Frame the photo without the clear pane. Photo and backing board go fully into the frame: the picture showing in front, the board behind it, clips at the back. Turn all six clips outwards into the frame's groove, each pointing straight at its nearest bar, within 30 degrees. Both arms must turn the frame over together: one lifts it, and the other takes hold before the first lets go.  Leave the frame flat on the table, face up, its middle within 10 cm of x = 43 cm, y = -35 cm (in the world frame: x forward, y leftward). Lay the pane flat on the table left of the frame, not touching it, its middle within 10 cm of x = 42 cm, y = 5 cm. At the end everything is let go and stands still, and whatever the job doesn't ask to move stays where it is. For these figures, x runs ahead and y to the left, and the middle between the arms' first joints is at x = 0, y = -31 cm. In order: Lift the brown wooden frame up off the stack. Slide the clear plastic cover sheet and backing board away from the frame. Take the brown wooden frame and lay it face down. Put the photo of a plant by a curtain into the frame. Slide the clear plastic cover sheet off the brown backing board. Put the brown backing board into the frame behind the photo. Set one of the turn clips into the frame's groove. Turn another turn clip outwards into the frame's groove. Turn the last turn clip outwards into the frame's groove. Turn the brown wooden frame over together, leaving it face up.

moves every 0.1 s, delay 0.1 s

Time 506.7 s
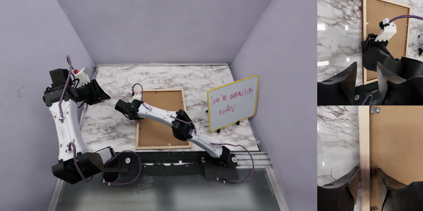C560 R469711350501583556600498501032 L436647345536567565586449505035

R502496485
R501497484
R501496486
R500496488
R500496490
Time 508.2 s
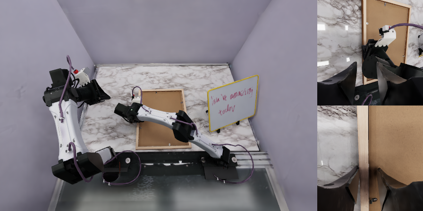C560 R470710345502583555600497501032 L436647345536567565586449505035

R500499502
R500498503
R499498503
R499498502
R498498501
R498498501
R499498502
R498498502
R497497502
R496497501
R496501501
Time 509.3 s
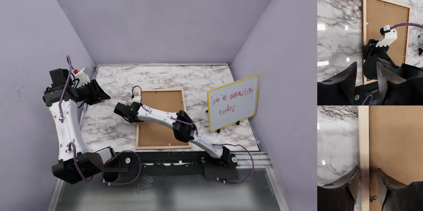C560 R469707346500583556600499501032 L436647345536567565586449505035

R500507500499499498468
R503513499499500496468
R505518498498500495479
R504518498498499495500
R503519499499500496500
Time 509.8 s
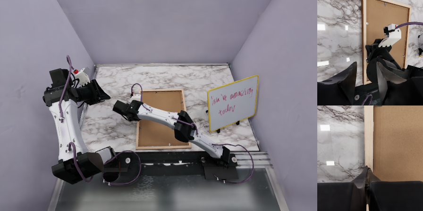C560 R468704346499583556600501501000 L436647345536567565586449505035

R503520499499500496500
R503519498499499496500
R503514500499500497500
R502507500
R501504500
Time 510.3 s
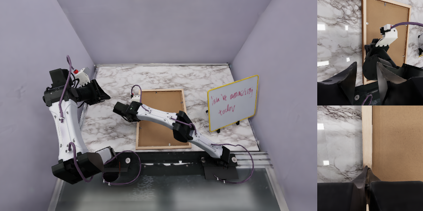C560 R468708346501583555600498501000 L436647345536567565586449505035

R501504499
R501504500
R501504500
R501504500
R501504500
R501504500
R501504500
R501504499
R501504499
R501504500500500499524
R501503500500500499524
R501503499500500499521
R505504498
R505504498499500497500
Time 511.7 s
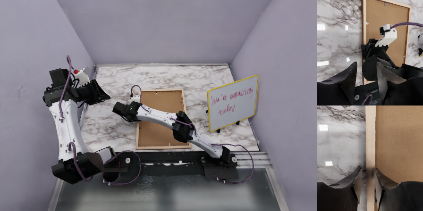C560 R467708346499583556600500501023 L436647345536567565586449505035

R506503498499500497500
R505503498
R505503498
R505503498
R504503498
R504503498
R504503499
R504503499
R504503499
R503503498
R503503498
hold
R493491502500500505500
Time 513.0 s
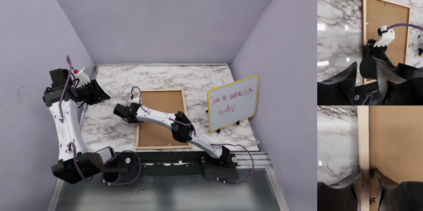C560 R470711345504583555600494501023 L436647345536567565586449505035

R493491501500499505500
R493491501500499504500
R494491501500499504500
R493492501500500504500
R492492501500499504500
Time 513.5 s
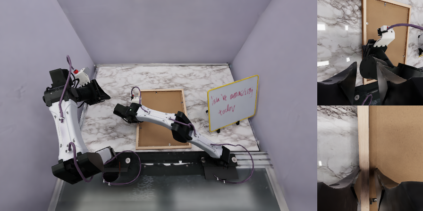C560 R470711345504583555600494501023 L436647345536567565586449505035

R492493501500500504500
R492494500500500504500
R492494501500500504500
R492495501500499504500
R492495501500500504500
R492495501500500504500
R492495501500500504500
R492495501500500504500
R492495501500500504500
R493495501500500504500
R493495501500500504500
R493495501501500503500
R493496501501500503500
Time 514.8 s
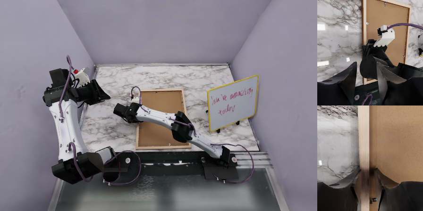C560 R470711345504584555600495502023 L436647345536567565586449505035

R494496501501500503500
R495496503501500503500
R496496503
R496496502
R496496501
R496496501
R497497501
